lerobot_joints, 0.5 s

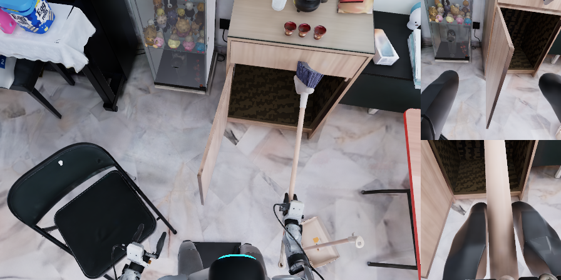R joints -4 -27 20 35 39 -20 -8, 302 -265 701, 89 -17 -42, -17 -98 3, 18. L joints 41 60 -25 4 -61 -55 -21, 165 242 811, 91 -33 -23, -29 -94 18, 69. Camera 75 39 1869, 37 1 -93, 0 -100 -1
{"right_j1.pos": -4.4, "right_j2.pos": -27.4, "right_j3.pos": 20.4, "right_j4.pos": 35.5, "right_j5.pos": 38.7, "right_j6.pos": -20.5, "right_j7.pos": -7.8, "right_grip.pos": 26, "left_j1.pos": 40.7, "left_j2.pos": 60.0, "left_j3.pos": -24.7, "left_j4.pos": 4.0, "left_j5.pos": -60.9, "left_j6.pos": -54.7, "left_j7.pos": -21.2, "left_grip.pos": 99}

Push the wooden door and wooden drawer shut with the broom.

{"right_j1.pos": -3.3, "right_j2.pos": -27.4, "right_j3.pos": 20.6, "right_j4.pos": 35.7, "right_j5.pos": 38.3, "right_j6.pos": -23.1, "right_j7.pos": -7.3, "right_grip.pos": 0, "left_j1.pos": 40.7, "left_j2.pos": 60.0, "left_j3.pos": -24.7, "left_j4.pos": 4.0, "left_j5.pos": -60.9, "left_j6.pos": -54.7, "left_j7.pos": -21.2, "left_grip.pos": 100}
